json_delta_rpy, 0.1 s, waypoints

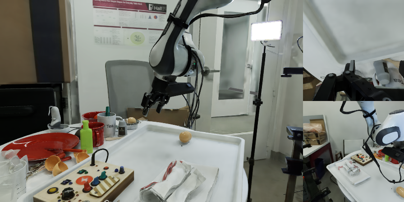R 672 -270 122, 37 -14 -92, 36 93 0, 76. Camera 351 487 328, 38 -90 -18, -92 -39 1

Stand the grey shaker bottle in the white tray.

{"arm": {"position": {"x": 91.7, "y": 7.3, "z": -12.7}, "rotation": {"roll": -0.6, "pitch": -0.7, "yaw": -1.5}, "grip": 0.73}}
